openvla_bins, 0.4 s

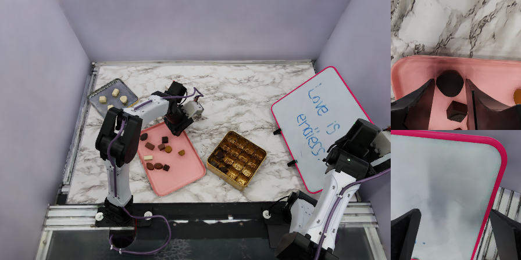R 532 87 795, 82 0 57, 33 82 -47, 88. L -80 -1 1066, 28 33 90, 51 74 -43, 39. Camera 953, 0 -50 -87

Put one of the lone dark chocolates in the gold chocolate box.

128 128 128 128 128 128 255 128 117 109 129 128 127 64
